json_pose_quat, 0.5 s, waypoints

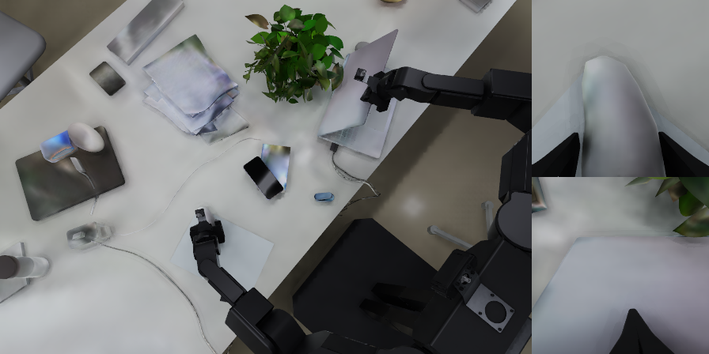R 477 -366 237, 40 13 -91, 34 -94 2, 0. L 613 246 31, 48 -34 -81, -57 -82 1, 55. Camera 369 223 1244, 16 -19 -97, -75 -66 0
{"right": {"position": [0.477, -0.366, 0.237], "rotation": [0.028, -0.962, -0.168, -0.213], "gripper": 0.000}, "left": {"position": [0.613, 0.246, 0.031], "rotation": [0.095, 0.908, -0.286, 0.293], "gripper": 0.055}}

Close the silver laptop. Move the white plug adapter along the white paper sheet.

{"right": {"position": [0.412, -0.383, 0.177], "rotation": [0.044, -0.950, -0.174, -0.254]}, "left": {"rotation": [0.096, 0.907, -0.287, 0.293], "gripper": 0.035}}
